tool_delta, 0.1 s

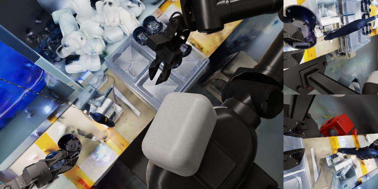R 53 822 210, -33 76 -56, -64 26 72, 25. L -271 879 -90, 65 65 39, 55 -6 -83, 17. Camera 1112, 0 98 18, 100 0 0

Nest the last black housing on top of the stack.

R484495487495503501501 L465478478498495502483
